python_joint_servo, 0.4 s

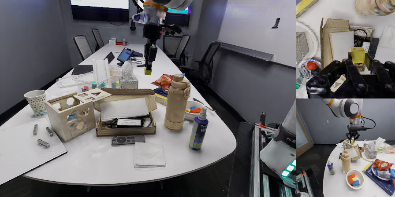R joints 1 2 0 -121 7 126 -51, 557 23 280, 3 10 -99, -73 69 5, 29. Camera 195 554 443, 50 -74 -45, -82 -57 5
arm.servo_j([0.011, 0.035, -0.006, -2.114, 0.117, 2.195, -0.882])
arm.gripper.move(0.029)

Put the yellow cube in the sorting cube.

arm.servo_j([0.061, 0.172, 0.029, -1.937, 0.107, 2.184, -0.746])
arm.gripper.move(0.001)
